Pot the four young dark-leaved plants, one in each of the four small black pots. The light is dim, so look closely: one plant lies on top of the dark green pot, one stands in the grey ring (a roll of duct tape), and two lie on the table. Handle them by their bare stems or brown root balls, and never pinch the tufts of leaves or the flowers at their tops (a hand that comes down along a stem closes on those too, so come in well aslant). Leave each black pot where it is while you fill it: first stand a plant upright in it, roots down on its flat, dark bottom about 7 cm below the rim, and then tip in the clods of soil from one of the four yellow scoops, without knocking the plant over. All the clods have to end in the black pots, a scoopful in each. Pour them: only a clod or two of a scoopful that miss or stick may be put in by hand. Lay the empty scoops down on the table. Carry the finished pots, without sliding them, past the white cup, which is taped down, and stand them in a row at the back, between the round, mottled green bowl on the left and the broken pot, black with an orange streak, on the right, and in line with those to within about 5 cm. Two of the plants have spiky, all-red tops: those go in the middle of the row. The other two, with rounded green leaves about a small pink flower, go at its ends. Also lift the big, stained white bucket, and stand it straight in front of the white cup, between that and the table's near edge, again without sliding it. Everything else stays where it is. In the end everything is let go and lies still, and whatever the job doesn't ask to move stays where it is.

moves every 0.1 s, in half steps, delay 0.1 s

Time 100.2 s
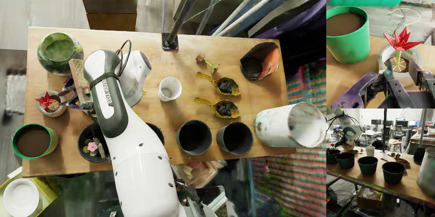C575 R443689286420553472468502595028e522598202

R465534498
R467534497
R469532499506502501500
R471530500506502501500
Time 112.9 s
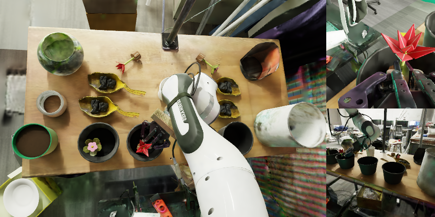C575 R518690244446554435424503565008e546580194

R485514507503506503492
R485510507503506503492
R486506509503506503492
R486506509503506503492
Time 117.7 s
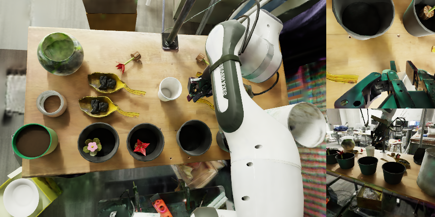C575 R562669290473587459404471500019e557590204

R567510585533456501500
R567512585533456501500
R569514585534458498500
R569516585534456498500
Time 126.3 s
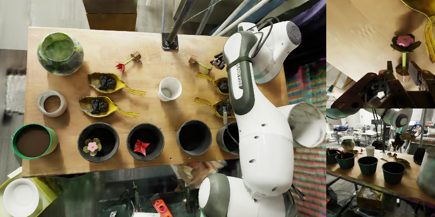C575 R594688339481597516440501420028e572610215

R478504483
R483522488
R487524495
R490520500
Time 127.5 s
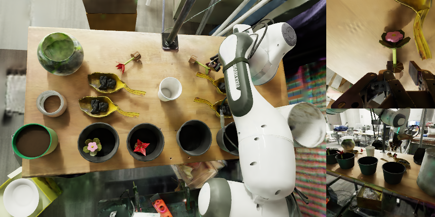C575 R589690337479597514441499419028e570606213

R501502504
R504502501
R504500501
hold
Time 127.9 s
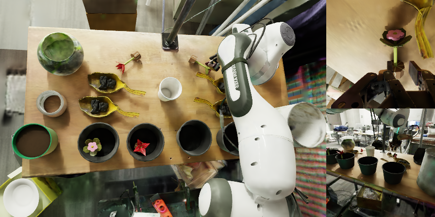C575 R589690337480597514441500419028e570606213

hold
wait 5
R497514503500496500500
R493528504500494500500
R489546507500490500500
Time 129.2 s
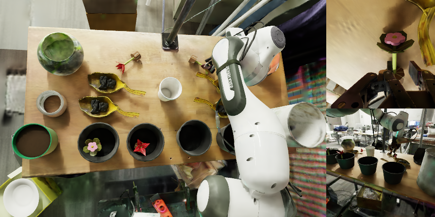C575 R587698337479597512444498417028e570610215

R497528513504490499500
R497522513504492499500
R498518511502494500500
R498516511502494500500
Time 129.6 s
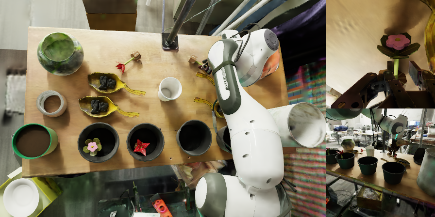C575 R586703338479597512445499416028e570613216

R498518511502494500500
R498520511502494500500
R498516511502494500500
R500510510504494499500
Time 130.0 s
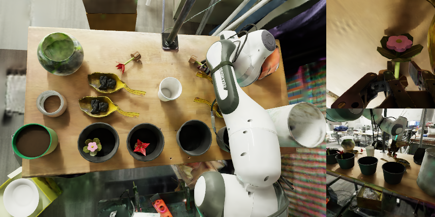C575 R585705338478597512446498416028e570614217

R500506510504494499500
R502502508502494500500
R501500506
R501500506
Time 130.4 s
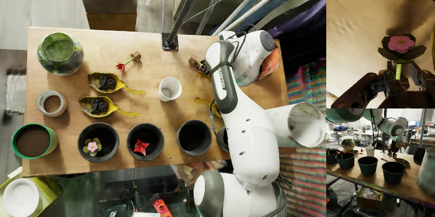C575 R585706339478597513446499416028e570615217

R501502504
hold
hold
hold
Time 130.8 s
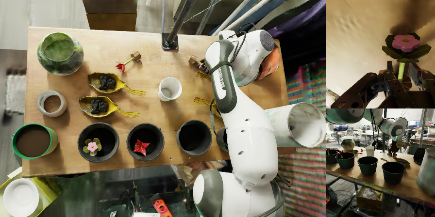C575 R585706340479597513448500415028e571616217

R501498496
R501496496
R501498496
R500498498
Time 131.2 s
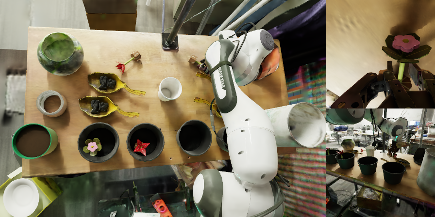C575 R585706340478597513448499415028e571617217

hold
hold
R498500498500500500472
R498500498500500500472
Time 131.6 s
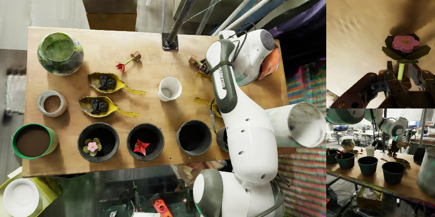C575 R585706340478597512448499415026e571617217

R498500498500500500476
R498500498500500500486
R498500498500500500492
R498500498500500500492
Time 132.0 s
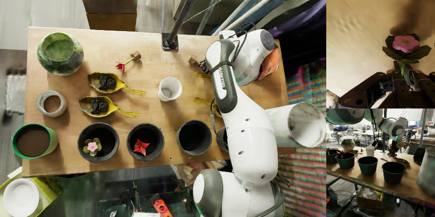C575 R585706340478597512448499415008e571617217

R500500498500500500492
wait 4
R499486504
R499470513
R498444519500502498492
R502422526499502496492
R510414506493504487492
R519416483487506480492
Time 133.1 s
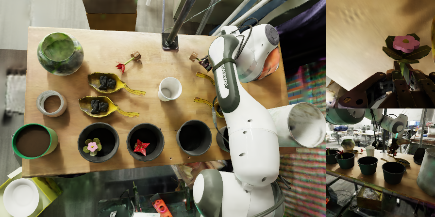C575 R585699341478597512449499414008e571617217

R525428457482508473492
R527432440478508468492
R529432428476510467492
R526434418476510467492
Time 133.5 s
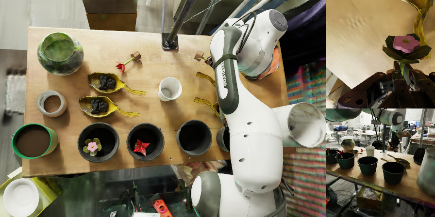C575 R588689336489599505448498414008e568613216

R527434412476510467492
R527434410476510468492
R528438405476510467492
R527440404476510467492
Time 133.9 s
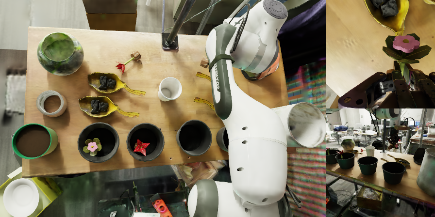C575 R591680326506600493446497416008e563604213

R527446402475510465492
R527448402475510465492
R526454400475510463492
R528456399475510463492
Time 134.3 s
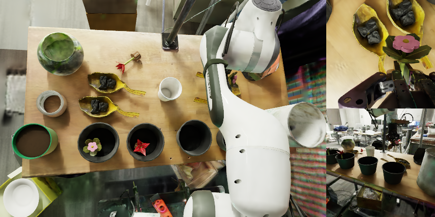C575 R595672313522595480444495417008e558597209

R528460399477510462492
R528464399477510460492
R528466397477510460492
R526470398477510460492
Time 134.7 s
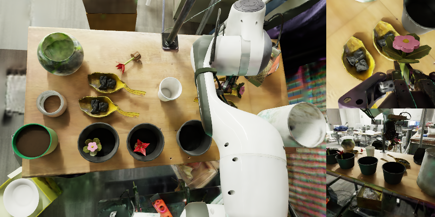C575 R600667299538586466441494420008e553591206

R526472398477508460492
R526474400476508458492
R528476399478508458492
R525478404479506460492
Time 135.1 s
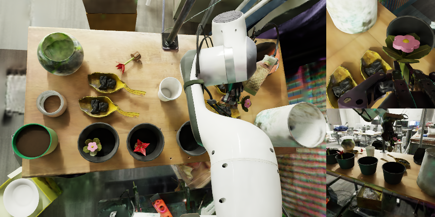C575 R604664285552572453437494422008e549588203

R518480428487504470492
R516482437490504474492
R516480445492504475492
R515480447492504475492
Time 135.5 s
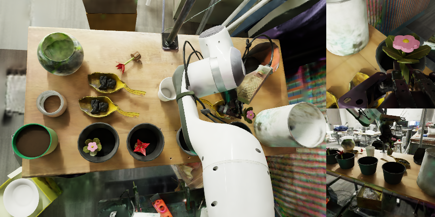C575 R607663274560558445435495424008e547586200

R513482456493502477492
R507484470496502482492
R507484476498502484492
R508484480501502485492
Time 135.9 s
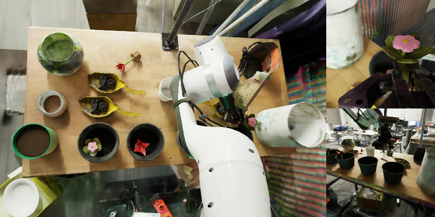C575 R608663267563550441434495425008e545585199

R508482480501500485492
R508482480501500485492
R506482480501500485492
R506484480500500484492
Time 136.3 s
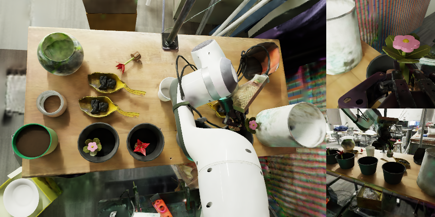C575 R609663264565546439433496426008e545584199

R503484487501500487492
R502484491502500489492
R502484498504500491492
R502482502504500491492
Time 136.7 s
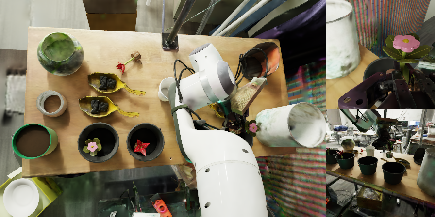C575 R610663262566542438433496426008e545584198

R502484502506500492492
R502484502506500492492
R500486502505500495492
R500490500
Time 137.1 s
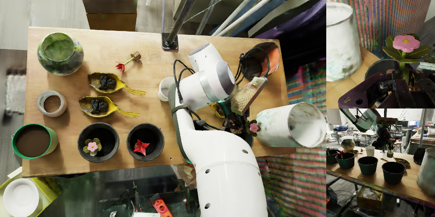C575 R610662262567542439433498426008e544584198

R500496500
hold
hold
hold
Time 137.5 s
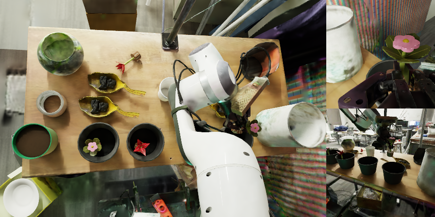C575 R610661262567542439433500426008e544583197

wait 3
R507512496
R512522491
R525540482
R535556475
R543568472
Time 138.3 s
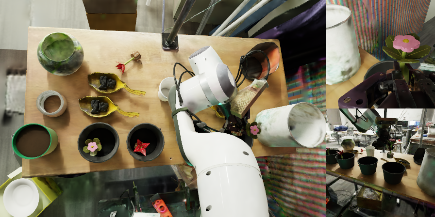C575 R611663260567541438432500426008e545583197

R548572468
R548574467
R546574469
R534554480
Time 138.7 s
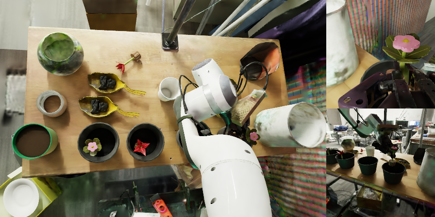C575 R617673254567540438432499426008e546583198

R529550483
R526546488
R525544492
R523544495
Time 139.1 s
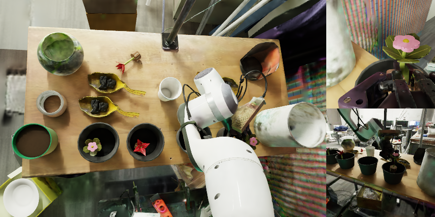C575 R621679250567541438432499426008e548583198

R520542499
R519540502
R515534505
R514532507
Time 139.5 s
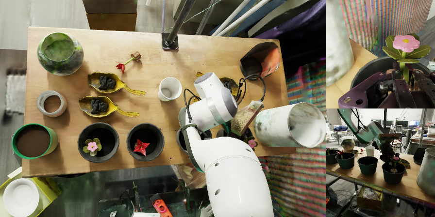C575 R623683248567541438433499426008e548584199

R512532508
R512532508
R510534508
R510528508
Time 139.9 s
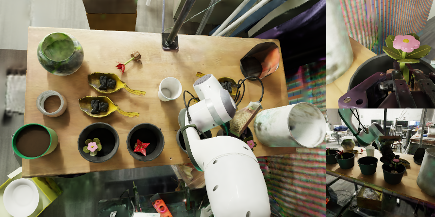C575 R623686248567541438433499426008e548585200

R508522508
R508518508
R509516510
R506512509
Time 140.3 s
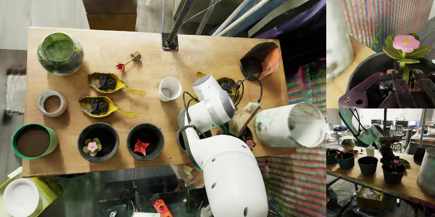C575 R624688248568541439433500426008e548586201

R504510507
R499506506
R497502507
R497500507
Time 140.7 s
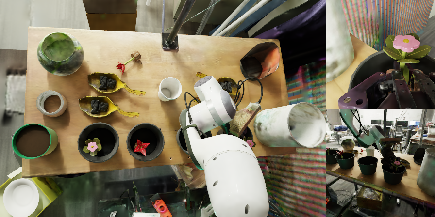C575 R625689249567542439433500426008e549586201

R497498505
R498498500
hold
R499498496
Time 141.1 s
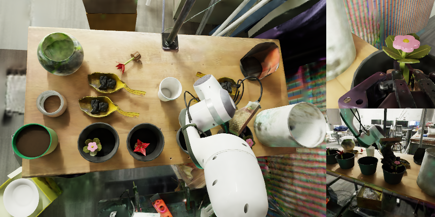C575 R625689250568542439433500426008e549587201

R499498496
R499498496
R497498497
R497498497
R497498497
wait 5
R500500500500500500514
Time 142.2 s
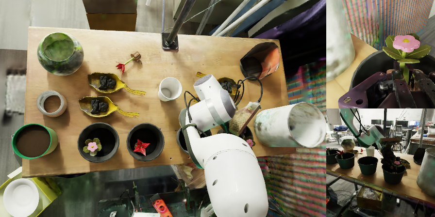C575 R624689249567542439433500426008e549587201

R500500500500500500512
R500500500500500500511
hold
hold
